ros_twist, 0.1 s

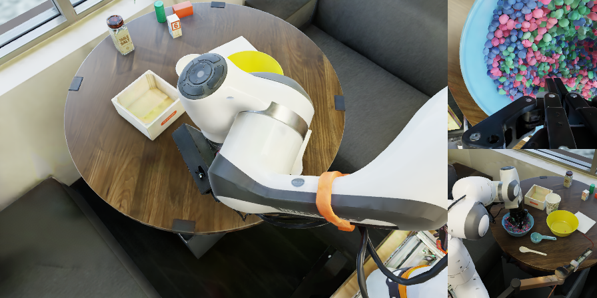R 454 105 54, -5 -25 -97, 97 -23 1, 4. Camera 264 332 666, 35 -30 -89, -64 -77 0

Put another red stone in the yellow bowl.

twist: {linear: {x: 0.009, y: -0.005, z: 0.055}, angular: {x: 0.08, y: -0.02, z: 0.36}}
gripper: {position: 0.000}
